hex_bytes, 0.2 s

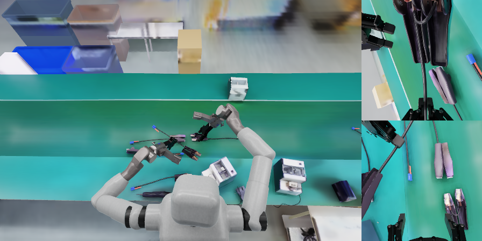R 94 1152 626, -53 84 -13, 12 23 97, 69. L -64 1154 590, 54 61 58, -38 79 -48, 6. Camera 1312, -2 84 55, 100 3 0

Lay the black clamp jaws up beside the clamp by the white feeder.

75C9428CE6815FC6DD01F7439098D46376CA65BFFF
